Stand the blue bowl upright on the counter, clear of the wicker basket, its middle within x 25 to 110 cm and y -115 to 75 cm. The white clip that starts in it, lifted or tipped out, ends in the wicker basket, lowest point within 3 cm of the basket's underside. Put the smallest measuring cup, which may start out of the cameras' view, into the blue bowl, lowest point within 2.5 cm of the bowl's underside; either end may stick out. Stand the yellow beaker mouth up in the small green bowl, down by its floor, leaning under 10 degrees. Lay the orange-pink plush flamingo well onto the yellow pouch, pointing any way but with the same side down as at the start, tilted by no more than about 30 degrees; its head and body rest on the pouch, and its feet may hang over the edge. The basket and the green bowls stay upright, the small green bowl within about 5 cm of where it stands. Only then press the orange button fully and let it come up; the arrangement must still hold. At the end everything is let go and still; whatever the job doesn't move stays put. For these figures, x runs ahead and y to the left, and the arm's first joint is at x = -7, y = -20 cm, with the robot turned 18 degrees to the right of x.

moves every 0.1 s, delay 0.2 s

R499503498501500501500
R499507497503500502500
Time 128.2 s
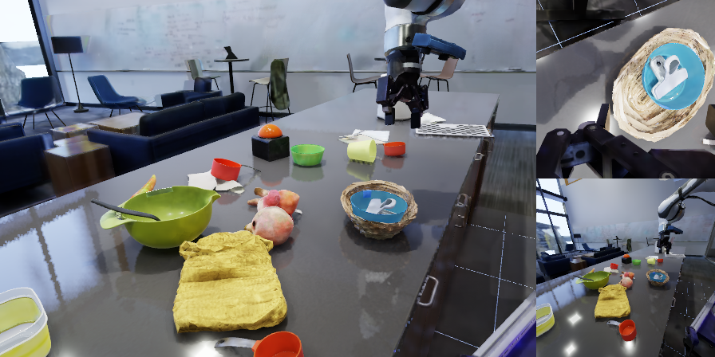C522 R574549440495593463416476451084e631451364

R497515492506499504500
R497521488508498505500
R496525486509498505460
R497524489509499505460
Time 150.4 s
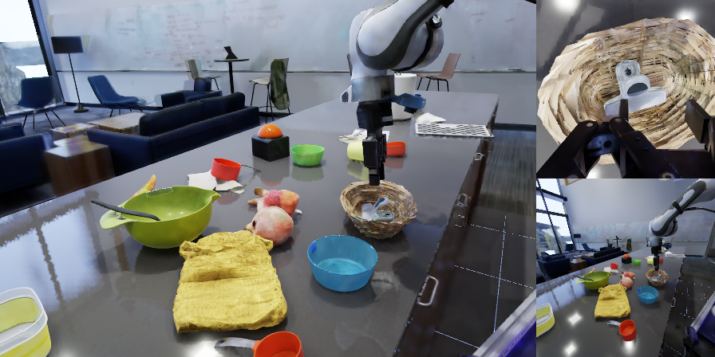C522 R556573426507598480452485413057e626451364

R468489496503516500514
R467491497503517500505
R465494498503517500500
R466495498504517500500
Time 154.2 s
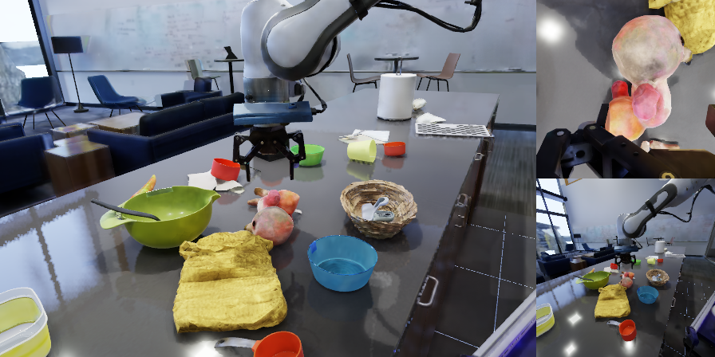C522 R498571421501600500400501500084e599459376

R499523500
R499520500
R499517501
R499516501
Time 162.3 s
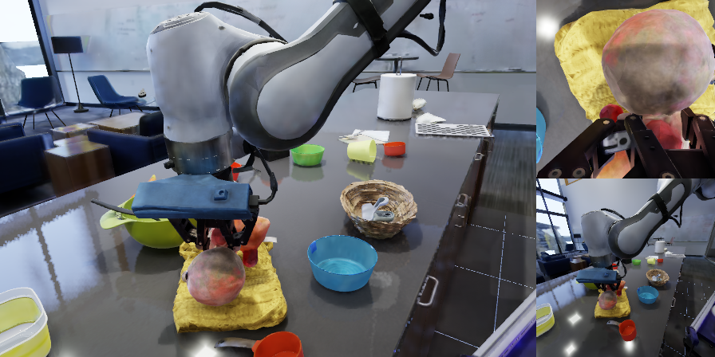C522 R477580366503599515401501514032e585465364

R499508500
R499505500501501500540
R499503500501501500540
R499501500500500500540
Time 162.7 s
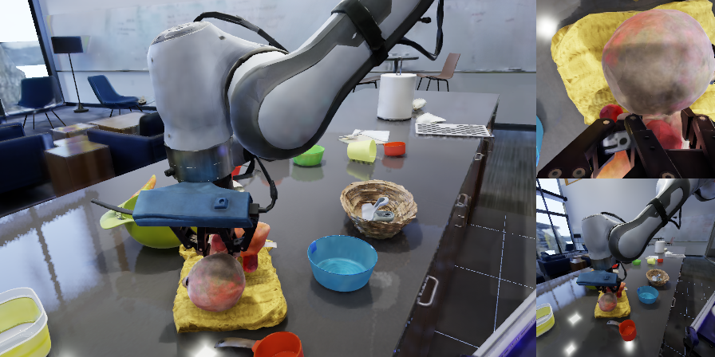C522 R477583366503599515401501514032e584466364

R499501501500500500535
R499501501500500500527
R499501500500500500518
R499501500500500500510
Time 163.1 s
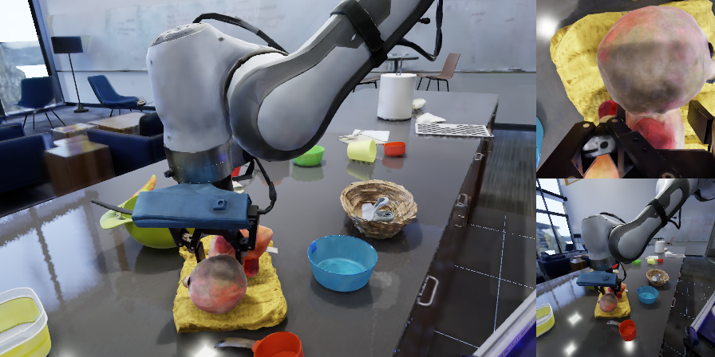C522 R477583366503599515401501515057e584466364

hold
hold
hold
hold
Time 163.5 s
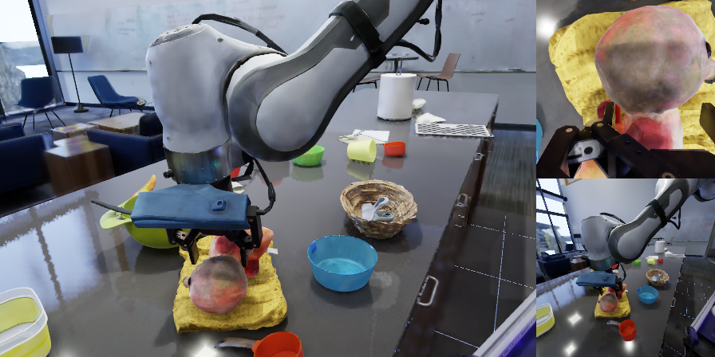C522 R477583366503599515401501515075e584466364

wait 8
R500496500
R500492500
R501482500
R502475499
R503469497499498500500
R504469496499495500500
R507474492497491500509
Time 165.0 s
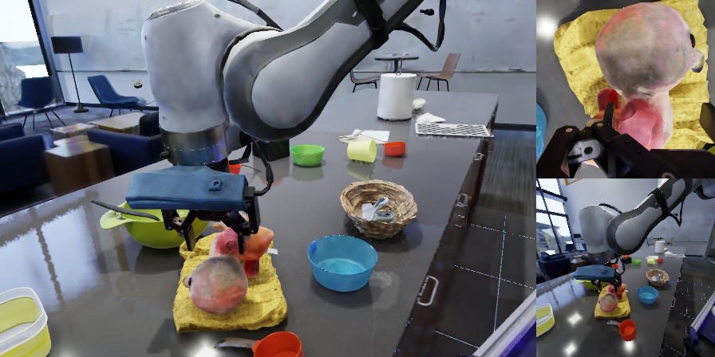C522 R476575366502599515401500514075e586465364

R509480488495488500509
R513490483493485500507
R514496481493483500500
R515501478493482499500
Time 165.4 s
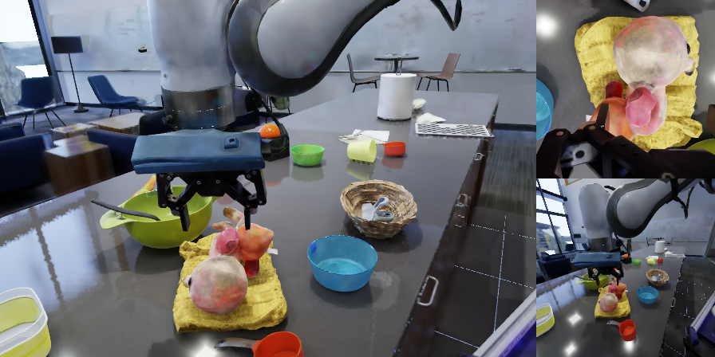C522 R478566363500599511400500502084e592461362

R514503477493482499500
R514504478492482498500
R515505479493482498500
R514506479493482497500
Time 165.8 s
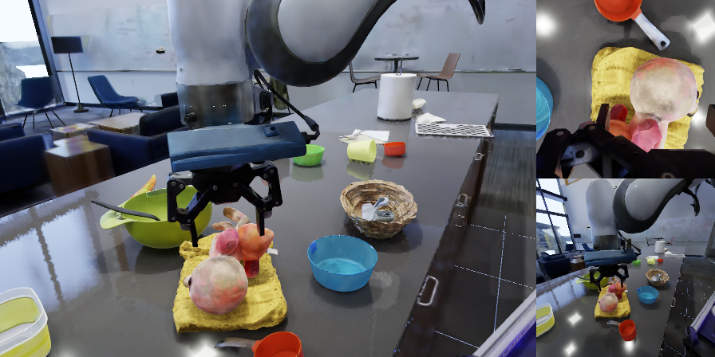C522 R484566352500600500404500472084e596459361

R515506478493482497500
R514507479493482496500
R514509480494482496500
R508506488497490497500
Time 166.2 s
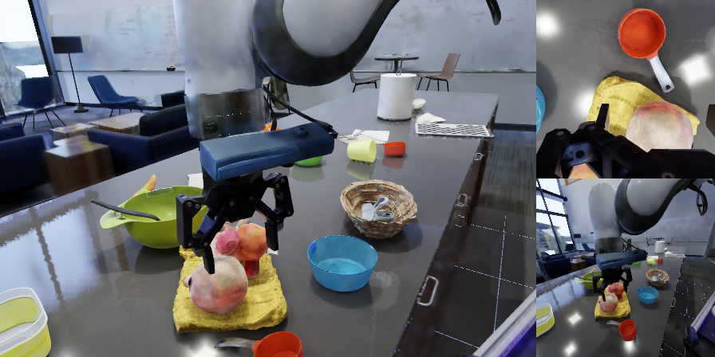C522 R490568343506599490416500446084e597458361

R506505490497492497500
R507505490497489497500
R507507487497489497500
R504504493498494498500
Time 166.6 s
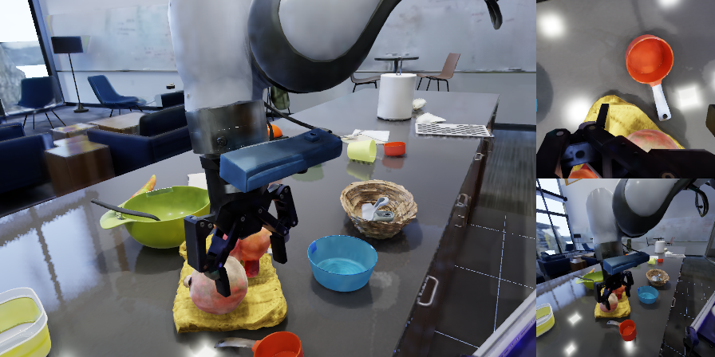C522 R493571337513598487427500432084e595459361

R504503495499495498500
R504504495498494498500
R504505494499494498500
R503504495499495498500
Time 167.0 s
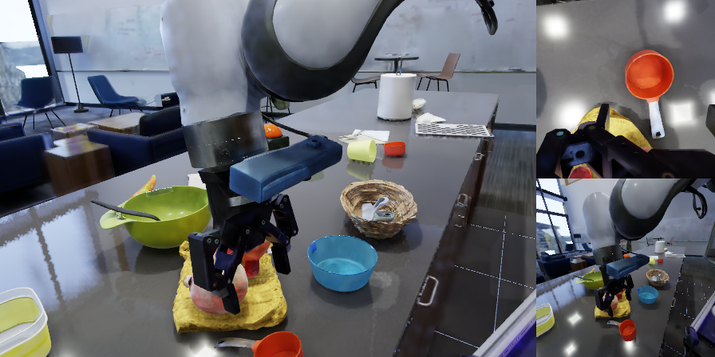C522 R495573334517597485435500424084e593460361

R503502496499495498500
R503503496499495498500
R503504497499495498500
R502503498
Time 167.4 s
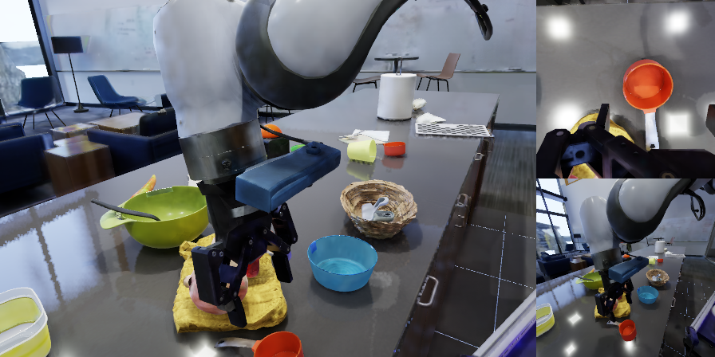C522 R496575332521597485441500419084e591461362

hold
hold
hold
hold
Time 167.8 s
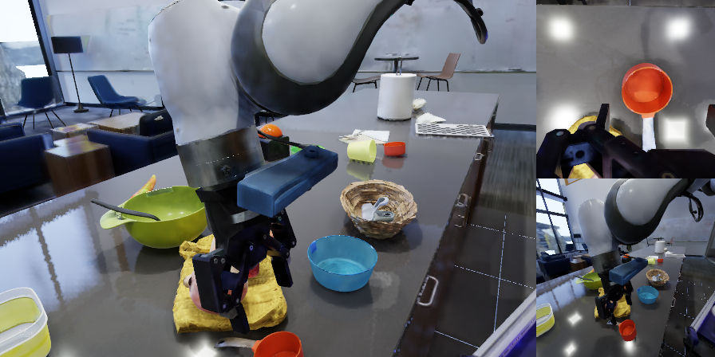C522 R497576331522596485444500417084e590462362

hold
R501504500500499500500
R501509499500497500500
R502522498500495500500
R502531498500495501500
R504533497500497501500
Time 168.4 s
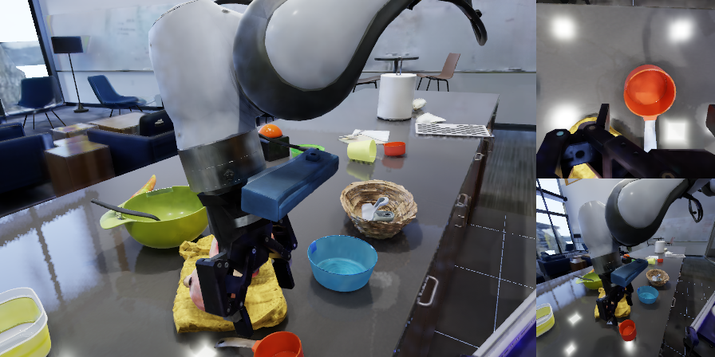C522 R498578331523596486446500416084e589463362

R505529497
R504522497
R503519497
R501512499
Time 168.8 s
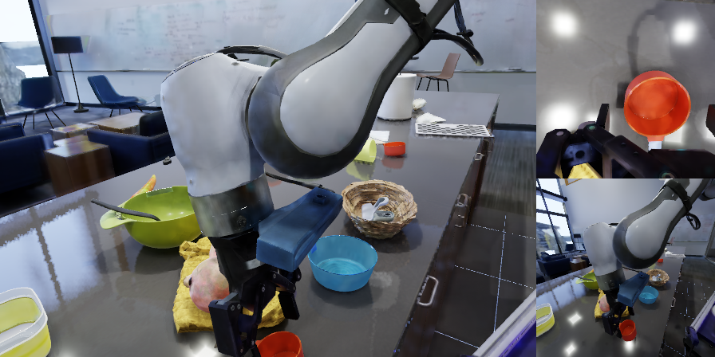C522 R500591330523596486449500414084e585465363

R500508499
R500504500500499500460
R500503500500499500460
R499501500500500500460
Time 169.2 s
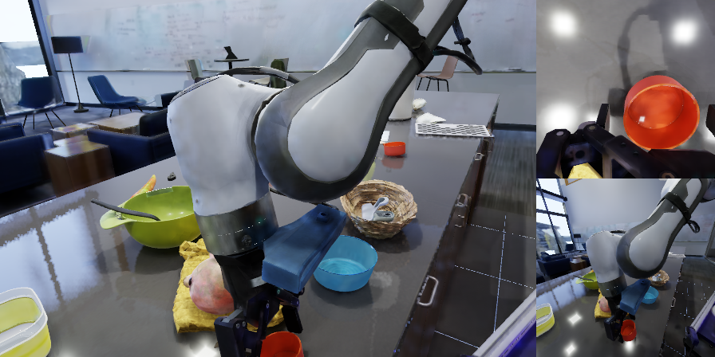C522 R500595330523596486449500414084e584466363

R499501500500500500460
R499501500500500500460
R500501500500500500460
R500501500500500500460
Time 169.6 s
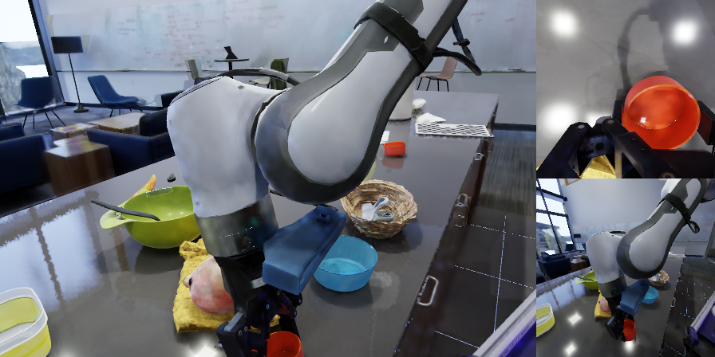C522 R500595330523596487450500414062e583466363

R500501500500500500460
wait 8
R500496500
R500492500
R500481500
R501472500
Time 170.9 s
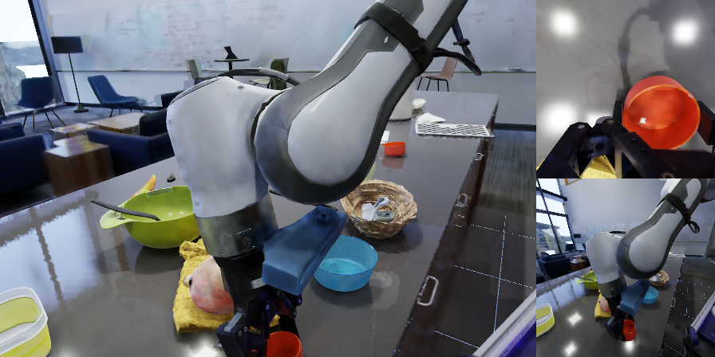C522 R500595330523596487450500414062e584466363

R502474500
R502483499
R501494500
R501496500
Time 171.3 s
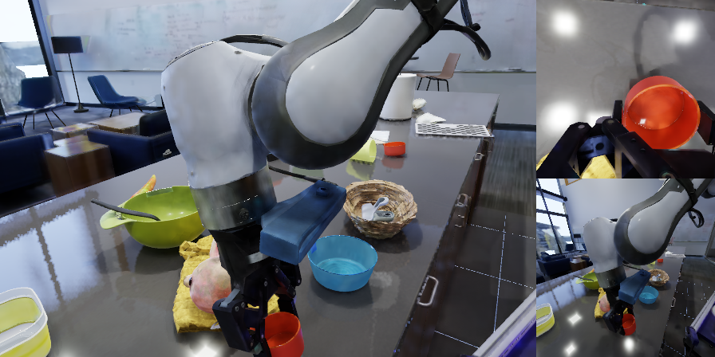C522 R500587329523596487450500414062e587464362

R501497500
R501497500
R501497500
R501497500
R501498500
R501499500
R500500500
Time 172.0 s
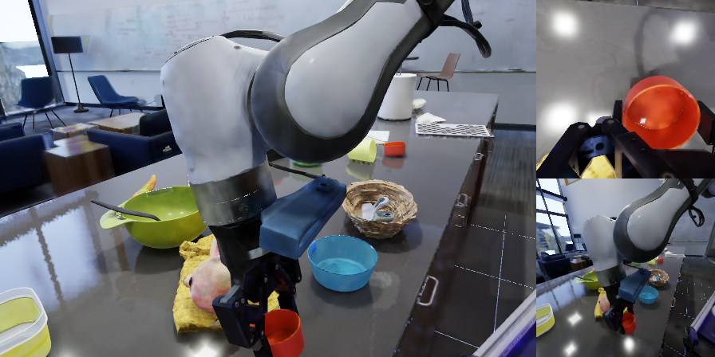C522 R500586330523596487450500414062e588463362

hold
R500496500
R500492500500502501490
R501483502501504502490
R503478503502506503490
R505472505503507504490
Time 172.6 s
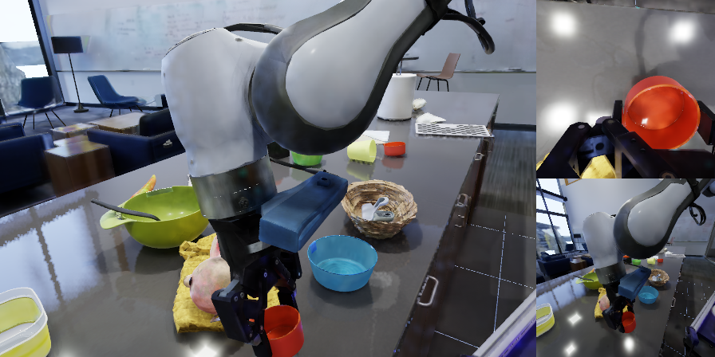C522 R500583330522597486448500414062e590462361

R506470507503508504490
R508470511503508504490
R509472513503508503490
R511475516504508503490
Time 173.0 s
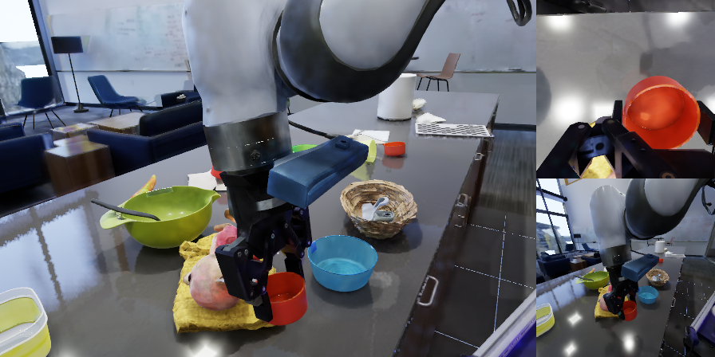C522 R501573332516598488441500420062e599457359

R512476518504508504490
R515479521504509504490
R516482523503509504490
R517487525503508503490
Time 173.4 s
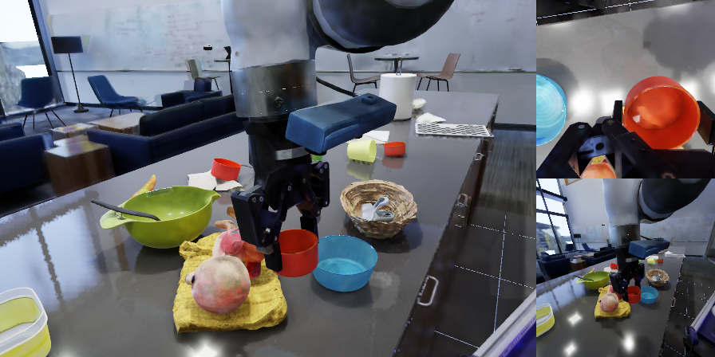C522 R506560339509599492430500428062e613453355

R517489526504508503490
R518494527504508503490
R518497527504508504490
R518503529505508504490
